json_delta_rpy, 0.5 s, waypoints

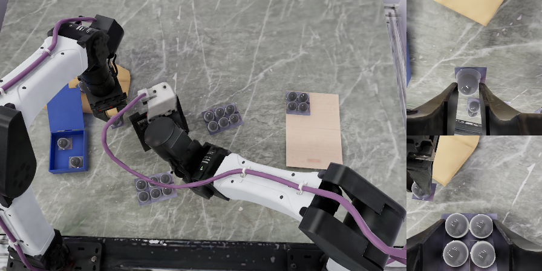R 299 102 116, 77 49 -42, 52 -85 -4, 50. L 319 202 74, -2 5 -100, 40 -91 -5, 22. Camera 15 -10 833, 33 0 -94, 3 -100 1

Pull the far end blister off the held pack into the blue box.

{"right": {"position": {"x": -3.0, "y": -98.6, "z": -11.8}, "rotation": {"roll": -5.4, "pitch": 4.2, "yaw": 18.8}, "grip": 0.52}, "left": {"position": {"x": -47.2, "y": 80.0, "z": 30.9}, "rotation": {"roll": 4.0, "pitch": -1.3, "yaw": -12.2}, "grip": 0.18}}
